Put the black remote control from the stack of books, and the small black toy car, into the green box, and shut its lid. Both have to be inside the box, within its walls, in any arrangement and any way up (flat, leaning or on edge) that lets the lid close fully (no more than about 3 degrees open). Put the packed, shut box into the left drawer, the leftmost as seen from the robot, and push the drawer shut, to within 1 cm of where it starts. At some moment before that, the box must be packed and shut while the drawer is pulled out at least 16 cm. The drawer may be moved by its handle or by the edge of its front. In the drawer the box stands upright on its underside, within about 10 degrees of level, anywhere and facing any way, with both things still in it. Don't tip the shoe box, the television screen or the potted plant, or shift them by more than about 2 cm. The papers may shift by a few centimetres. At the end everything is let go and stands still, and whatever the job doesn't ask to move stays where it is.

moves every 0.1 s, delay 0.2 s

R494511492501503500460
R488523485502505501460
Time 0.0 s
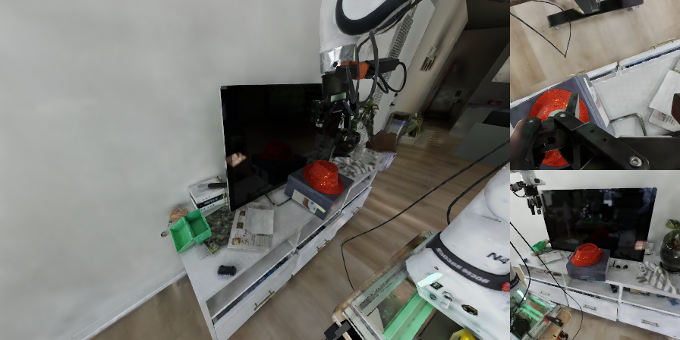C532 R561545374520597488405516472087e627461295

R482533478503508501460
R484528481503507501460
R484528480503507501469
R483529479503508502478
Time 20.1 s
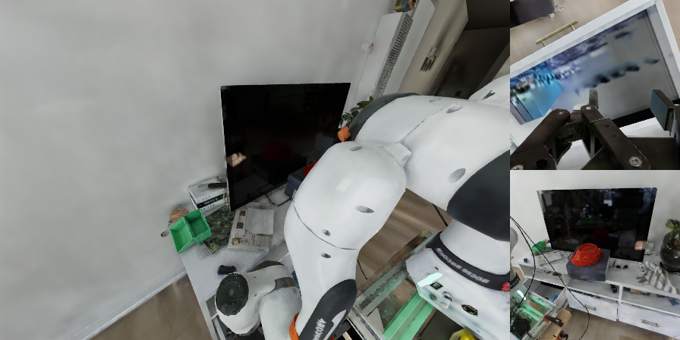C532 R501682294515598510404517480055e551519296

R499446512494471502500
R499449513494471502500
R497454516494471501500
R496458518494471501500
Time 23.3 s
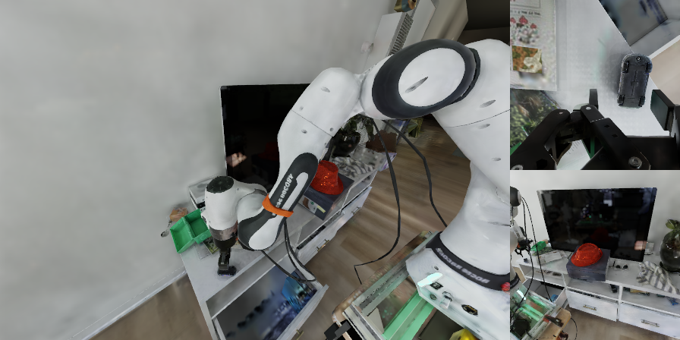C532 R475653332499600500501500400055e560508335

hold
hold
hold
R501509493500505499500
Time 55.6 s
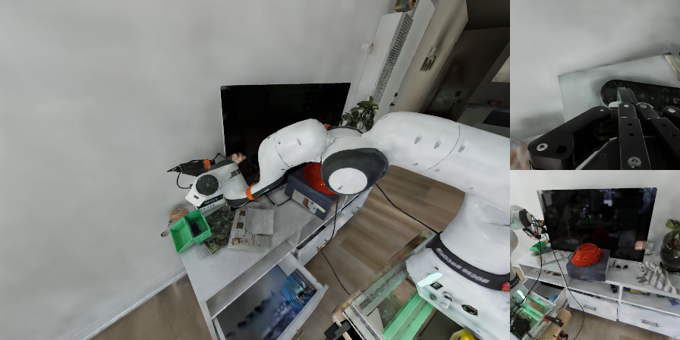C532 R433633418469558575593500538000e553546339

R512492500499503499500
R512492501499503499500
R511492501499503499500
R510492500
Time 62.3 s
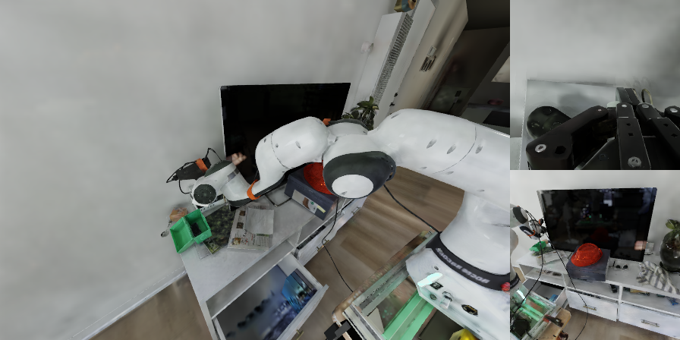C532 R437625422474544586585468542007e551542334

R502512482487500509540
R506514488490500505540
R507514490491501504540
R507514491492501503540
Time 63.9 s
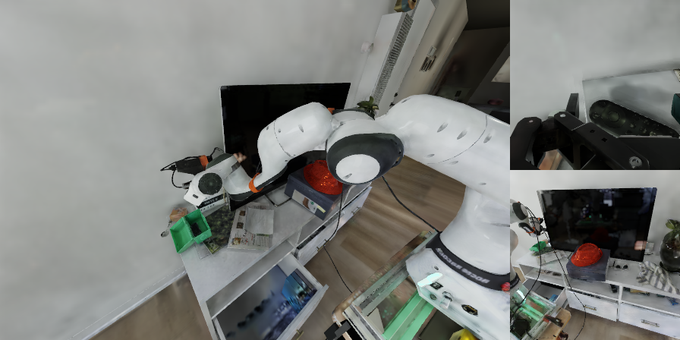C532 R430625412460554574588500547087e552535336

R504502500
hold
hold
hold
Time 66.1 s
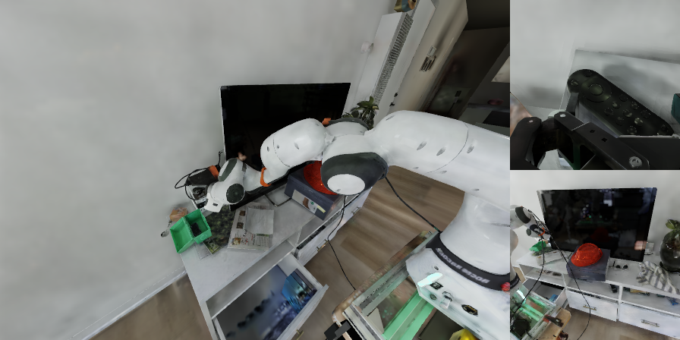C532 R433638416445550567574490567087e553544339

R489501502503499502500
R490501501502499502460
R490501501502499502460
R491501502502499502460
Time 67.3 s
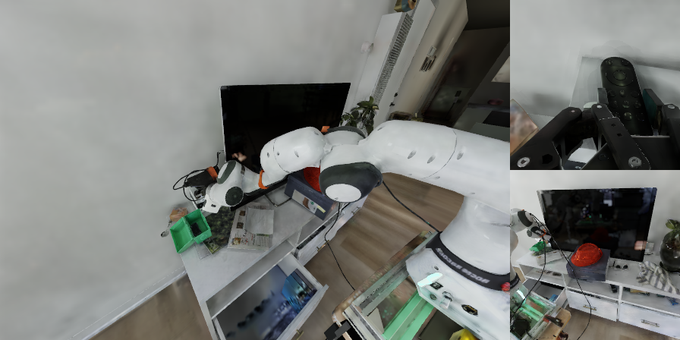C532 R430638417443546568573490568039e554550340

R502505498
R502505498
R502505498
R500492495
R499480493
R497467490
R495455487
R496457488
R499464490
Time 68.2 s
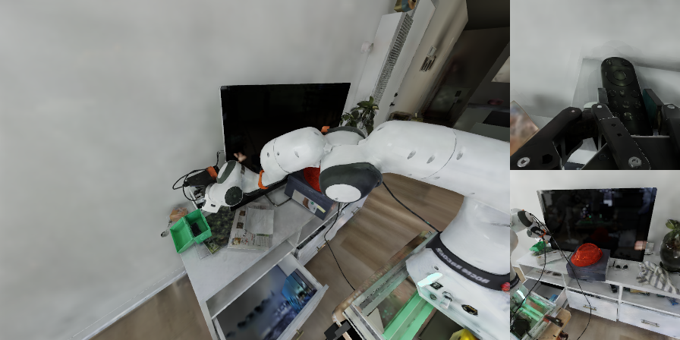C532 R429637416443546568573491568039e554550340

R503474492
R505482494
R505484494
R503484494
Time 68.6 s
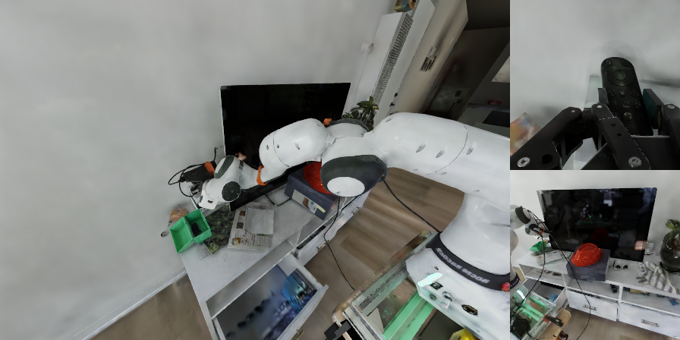C532 R428631415442546568573491568039e553545339

R503484495
R504487497
R507494500
R508501503
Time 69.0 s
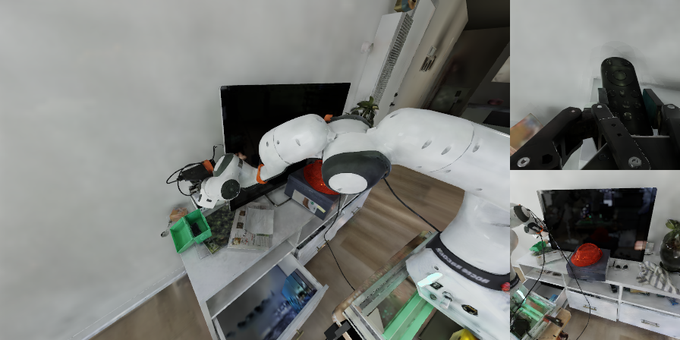C532 R427628413442546567572491569039e553542338

R507505503
R504506502
R500504501
R498501500
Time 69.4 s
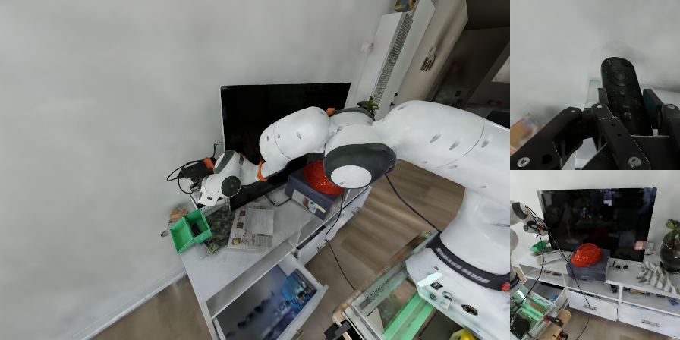C532 R429626414443548567573490568039e552538337

R497499500
R496499500
R496499500
R497499500
R497499500
R497499501
R497499501
R498500501
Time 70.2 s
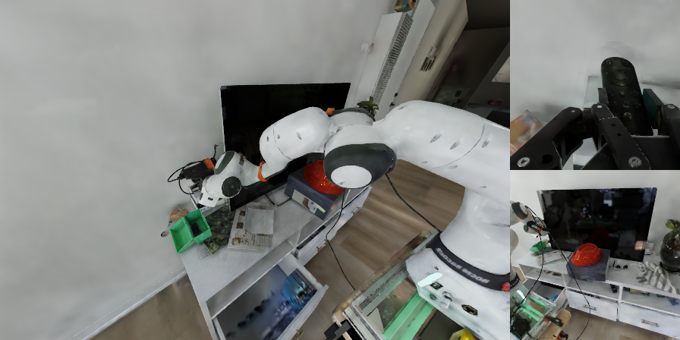C532 R429627413444548567573490568039e552538337

R499501501
R499502501
R499502501
R501503486499501499490
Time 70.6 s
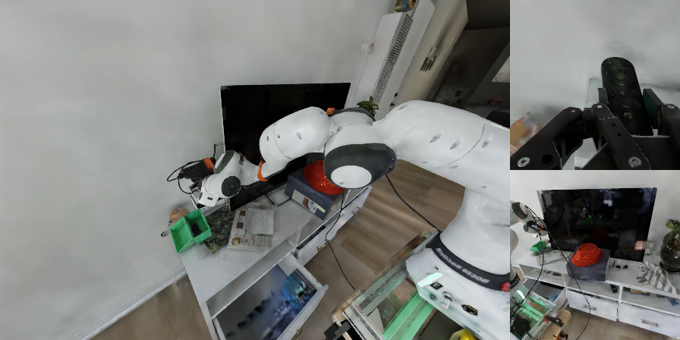C532 R429626413443548567573490568039e552538337

R503503471497502498490
R504502468496503497490
R508502460495504496490
R513500457494505495490
R516498464495505495490
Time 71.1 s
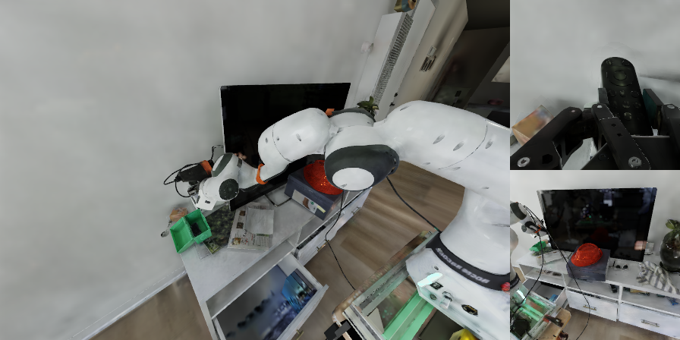C532 R427628407443549566572492568039e552537335

R518498461493507493490
R520500457491508491490
R521501456490508490490
R521503451489508489490
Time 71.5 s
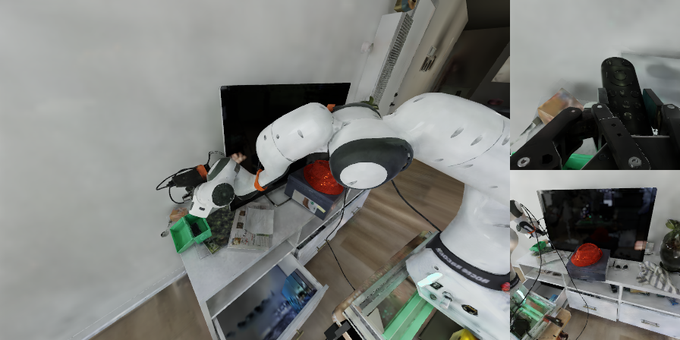C532 R427629396446555564574495567039e551533330

R522504451489507489490
R521505453490507489490
R520503465492505491490
R519506473494504491490
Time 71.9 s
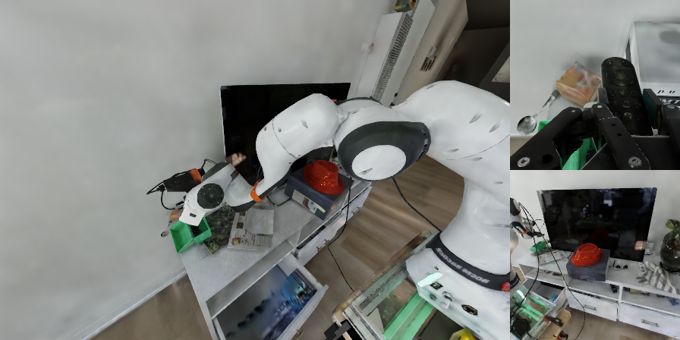C532 R428631383455565561579497562039e551528328

R519508479494503492490
R518510481495503493490
R516509482495503494490
R515507483496503494490
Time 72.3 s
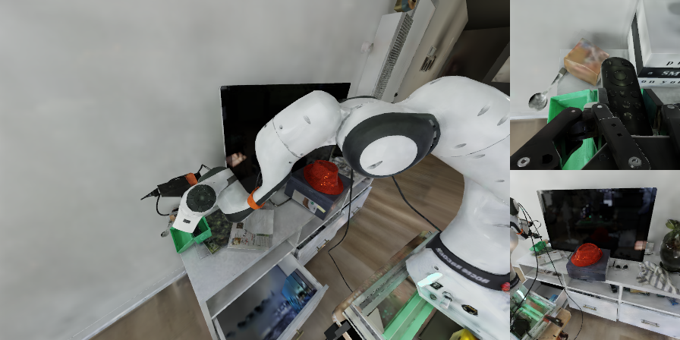C532 R429634376460571558580497559039e551526327

R513506484497502494490
R512506485497502494490
R512507486497502495490
R512508486497502495490
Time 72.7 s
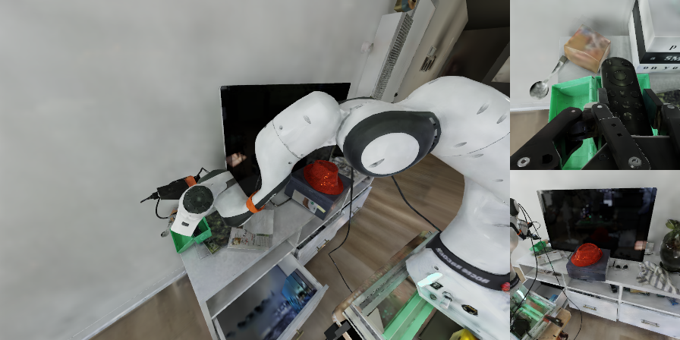C532 R430636373463574557582497558039e551526327

R511508488498501495490
R510506490498501496490
R510505492499501496490
R509503493499501496490
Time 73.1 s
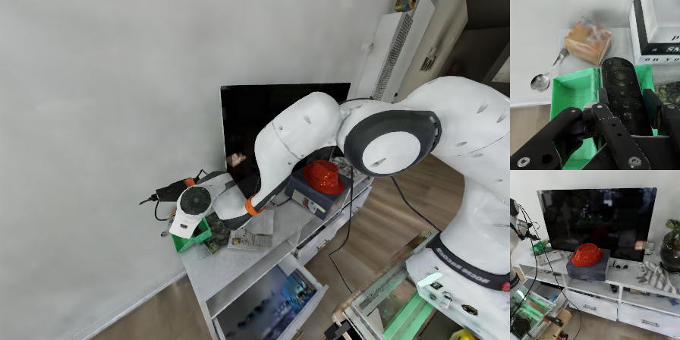C532 R431637371465575556582497557039e551526327

R509503493499500496490
R509503493499500496490
R508502494
R507500496
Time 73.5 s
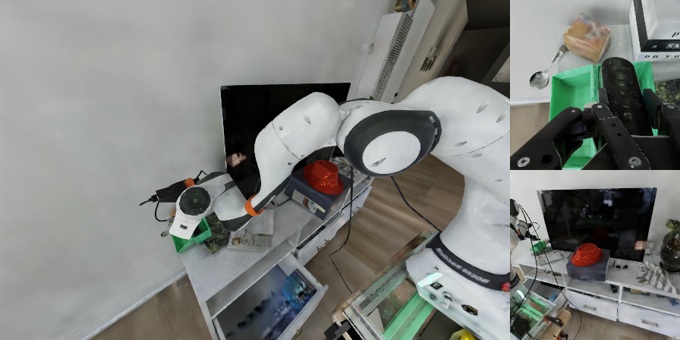C532 R431638370466576555582496557039e551526327

R505498498
R503496499
R502495500
R502496500
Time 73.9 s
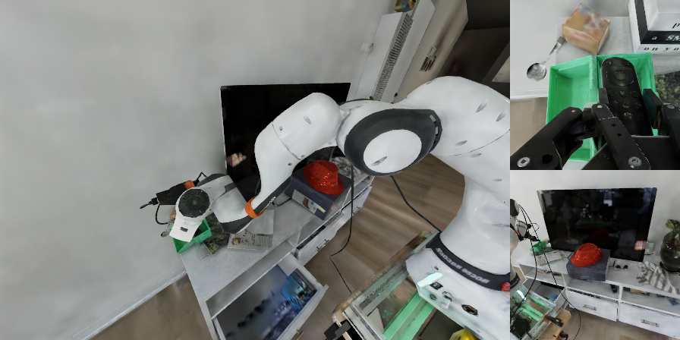C532 R433639369468577555582494557039e551526327

R501497500
hold
hold
hold
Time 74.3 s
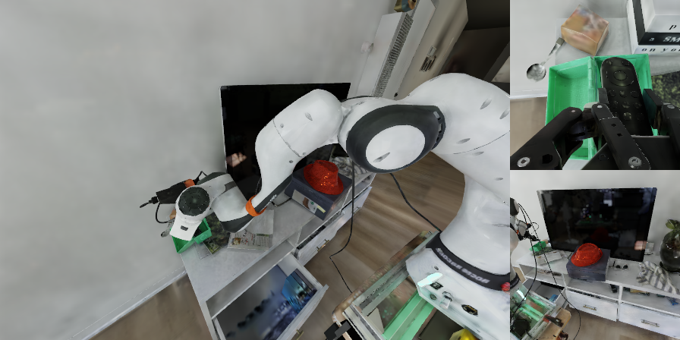C532 R433638369468577555582494557039e551525327

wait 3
R500511502497501503490
R500521504494501506490
R501528505493501507490
R500533505493501507490
R498533505495501506490
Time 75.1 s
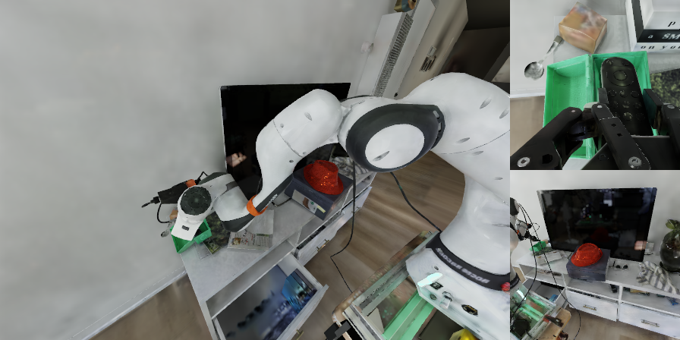C532 R434639369468578553583496556039e551525328

R495530503497500505490
R491522501499500505490
R487517503500499506490
R485514505501499506490
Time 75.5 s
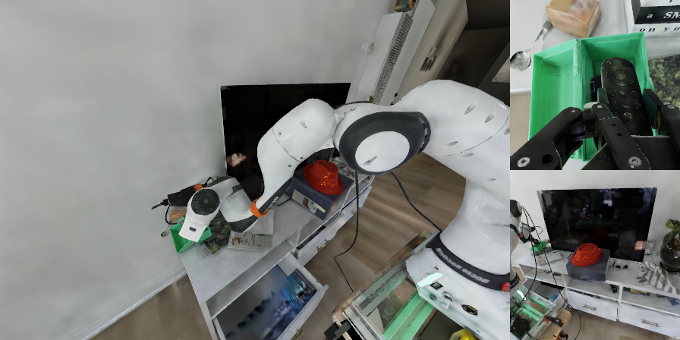C532 R438648370468581550584499555039e551528330

R484513507501499506490
R485514506501499506490
R486515504500499505490
R487516504500499505490
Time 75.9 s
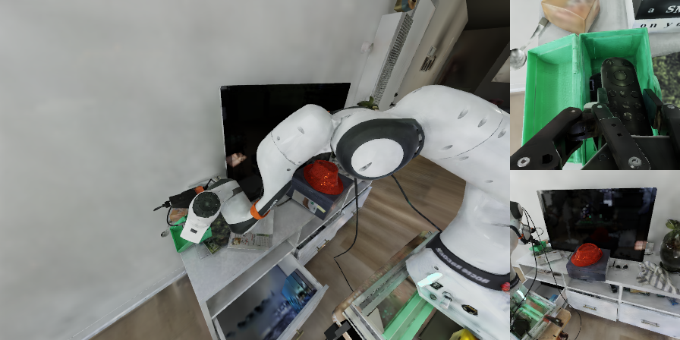C532 R438650371468581550584500555039e551531330

R487515503500499505490
R487512503500499505490
R487509502500499505490
R487507502500499505490
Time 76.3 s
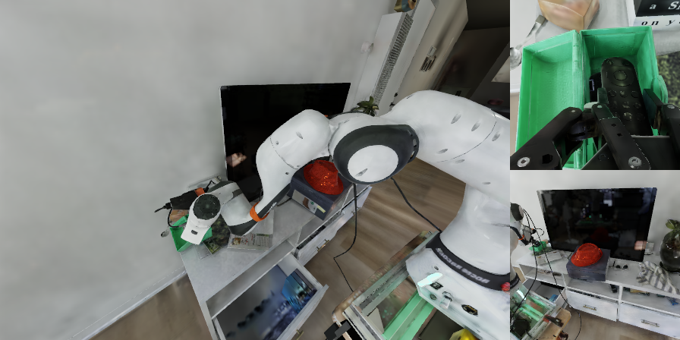C532 R437653372468581550584500554039e551533331

R487506501500498505490
R488506501500498505490
R489505502501499505490
R491503502501500504490
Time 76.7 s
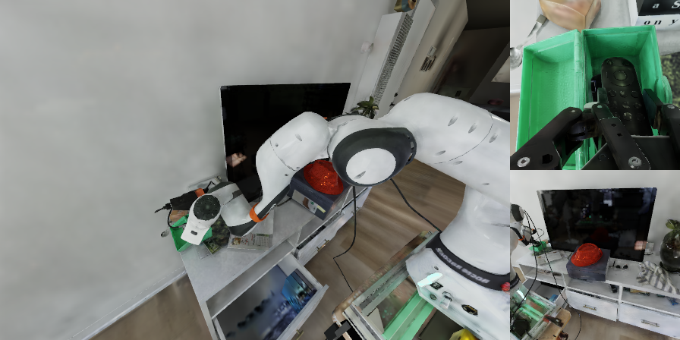C532 R437654372467580549584501555039e551535331

R493500501
R495498500
R497496499
R499497499
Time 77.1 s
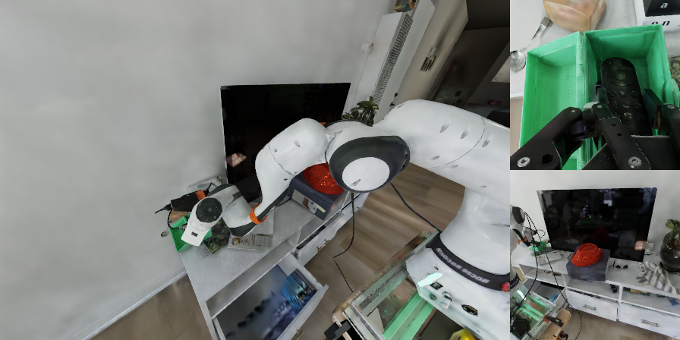C532 R435656373464579549583503555039e550538331

R501498499
R503499499
R503499500
R503499500
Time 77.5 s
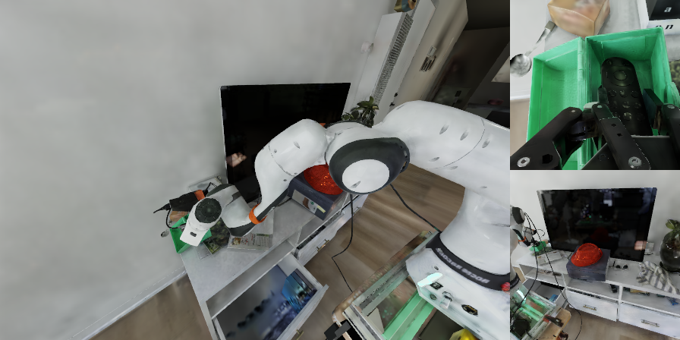C532 R433655373463578550583504555039e550539331

R503500500
R503500500
R503500500
R503500500
R503500500
R503500500
R503499500
R502499500
R502498500
R501498500
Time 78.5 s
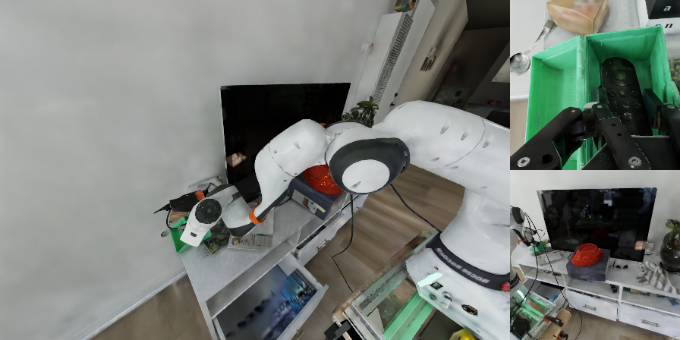C532 R434655372463578550583504555039e550539330

R501498500
R501498500
hold
hold
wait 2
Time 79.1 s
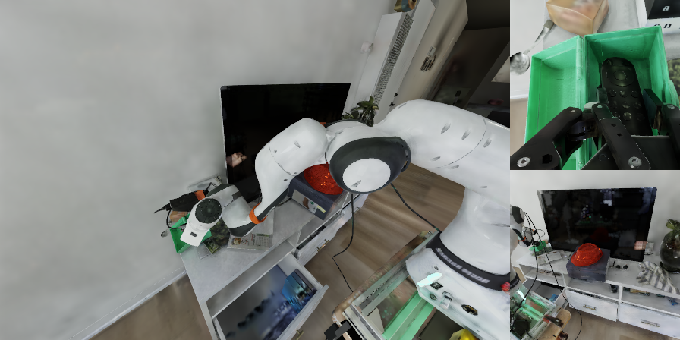C532 R434655372463579550583504555039e550538330

hold
hold
R500500500500500500522
R500500500500500500522
R500500500500500500522
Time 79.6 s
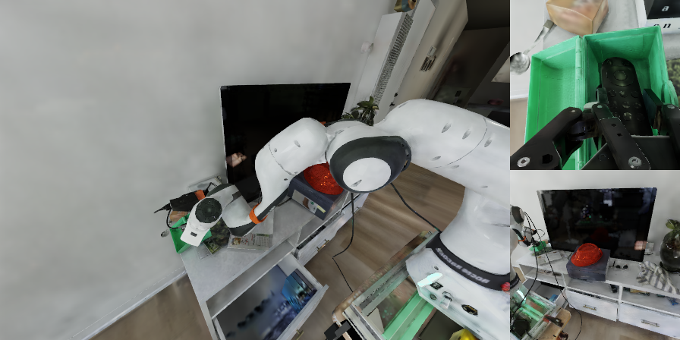C532 R434655372463579550583504555039e550538330

R500500500500500500517
R500500500500500500517
R500500500500500500517
R500500500500500500517
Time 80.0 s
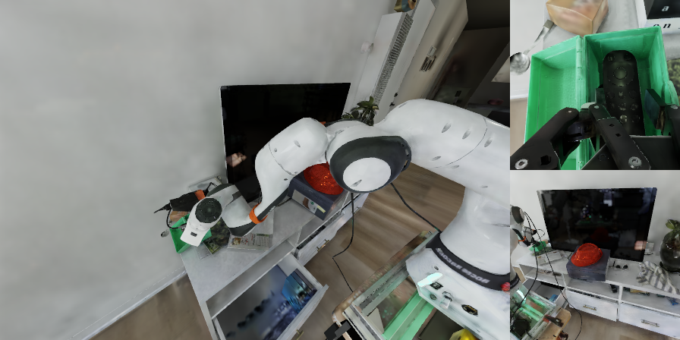C532 R434655372463579550583504555043e550538330

R500500500500500500517
R500500500500500500517
R500500500500500500517
R500500500500500500517
R500500500500500500517
R500500500500500500517
R500500500500500500517
R503487496500497500517
R506473492499494500517
R510466484498488500517
R514464478497484501517
R521472475496479500517
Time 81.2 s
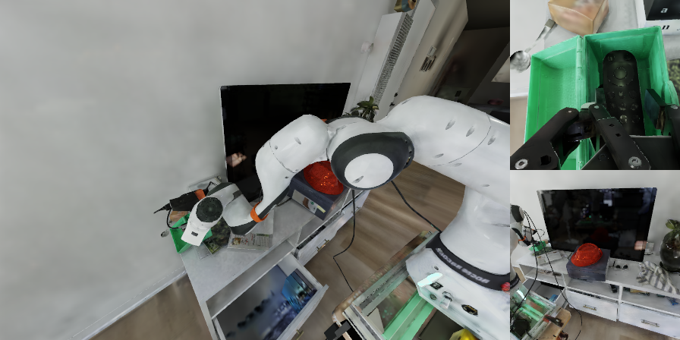C532 R435653371462579549581503558043e551535330

R527481473496476500517
R530490470496475499517
R530495468496474499517
R527496467496476500517
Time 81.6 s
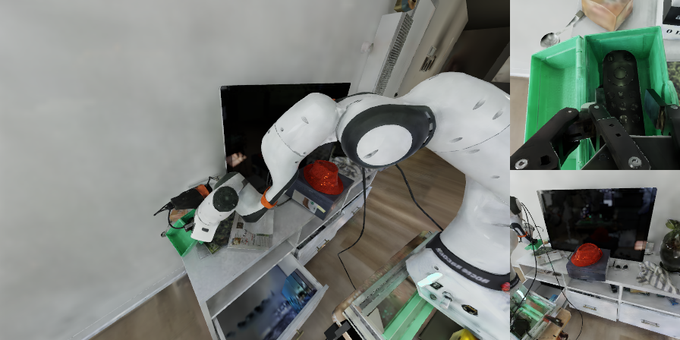C532 R439645364452579538567505574043e552524331

R518495474497482500517
R516494474496481500517
R516494470496478501517
R519495468494476501517
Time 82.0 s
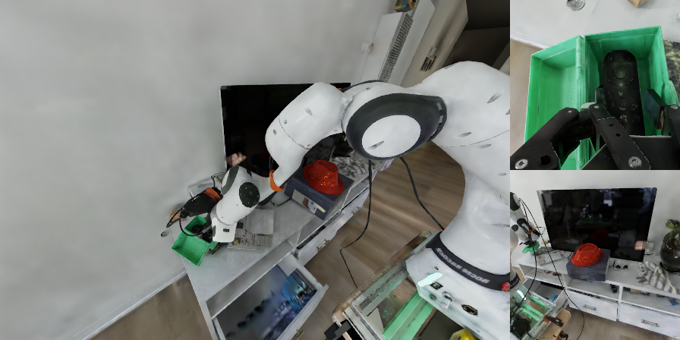C532 R447646356446580525548506587043e554519332

R521495470494475501517
R523495472495475501517
R523497470495474500517
R522499468496473500517
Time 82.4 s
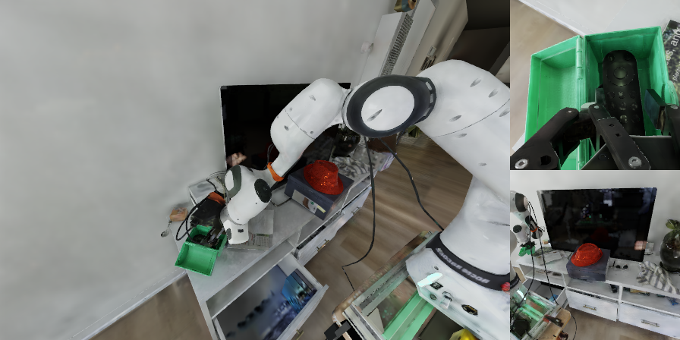C532 R453645346441581508525509596043e559518342

R519504469496473500517
R517509471496474501517
R513518475496478501517e509535528
R510523480496483501517
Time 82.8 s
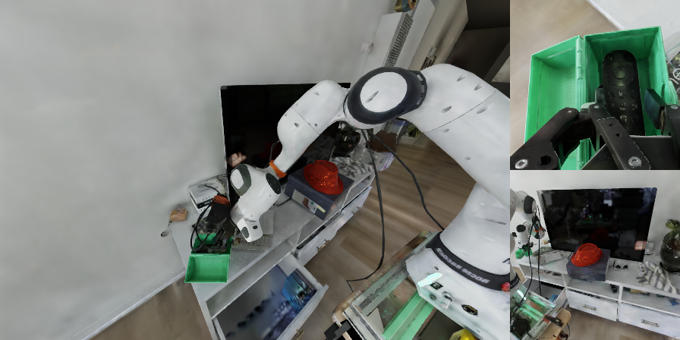C532 R461644337442581491500512599043e564518352

R507525484496487501517
R502518489496491501517
R497514492496493501517
R493510495496494502517
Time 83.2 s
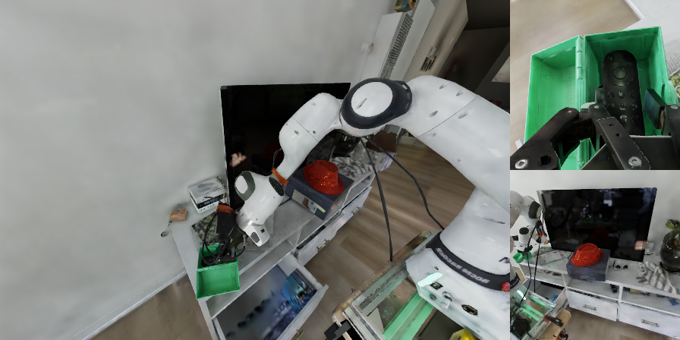C532 R467651331445581481484512598043e566524357

R491509497496495502517
R492510498496495502517
R493509499496496502517
R493510500496496502517
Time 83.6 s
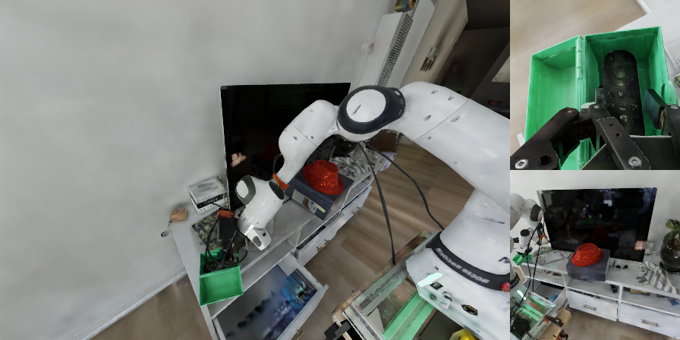C532 R468654329446581478480513597043e566528358

R492510501497497502517
R492510501497497502517
R492508501497497502517
R492505501497498502517
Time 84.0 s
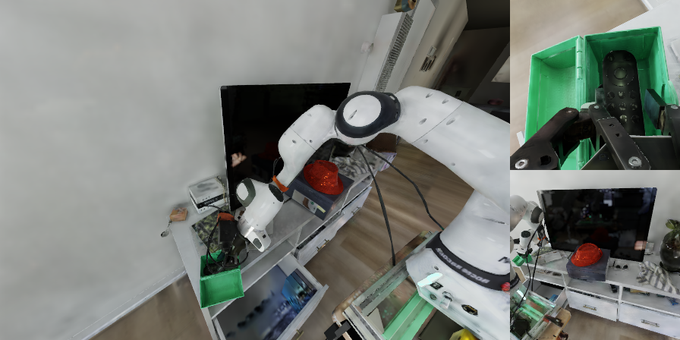C532 R468657328446581477479514597043e566531359

R492504502497498502517
R493504502497498501517
R493504502497498501517
R494504502497498501496e502515505
